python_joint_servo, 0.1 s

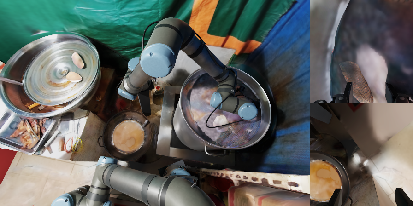R joints 240 -88 127 -130 -92 -146, -428 -242 832, 1 0 -100, -90 -43 -1, 76. L joints 232 -116 -100 -51 133 5, 510 -3 887, 46 49 -74, -51 -54 -67, 49. Camera -84 -218 1749, 12 34 -93, 94 -33 0
right.servo_j([4.191, -1.530, 2.221, -2.270, -1.600, -2.545])
right.gripper.move(0.076)
left.servo_j([4.044, -2.017, -1.751, -0.895, 2.319, 0.093])
left.gripper.move(0.049)

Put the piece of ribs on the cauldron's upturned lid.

left.servo_j([4.045, -2.021, -1.752, -0.891, 2.318, 0.094])
